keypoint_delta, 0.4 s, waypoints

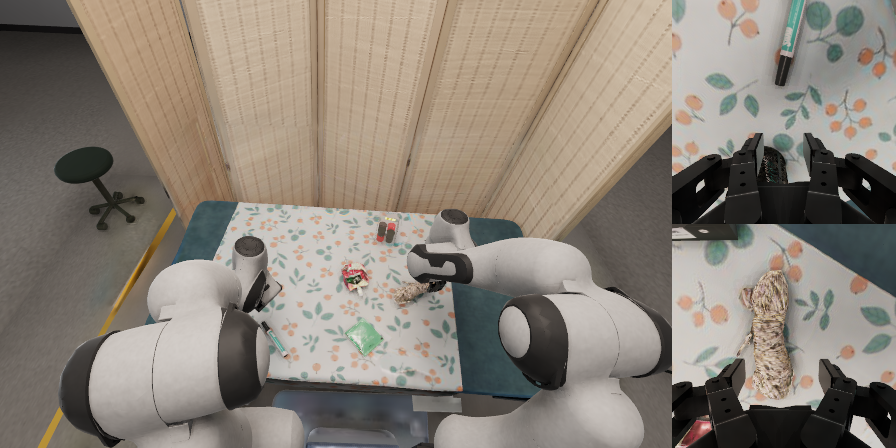R 328 951 555, 1 100 0, 36 0 -93, 64. L -235 956 467, -16 99 4, -60 -7 -80, 36. Camera 1068, 2 77 64, 100 -3 0

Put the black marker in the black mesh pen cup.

R500500500502500496499500504 L482543510592485422617476411
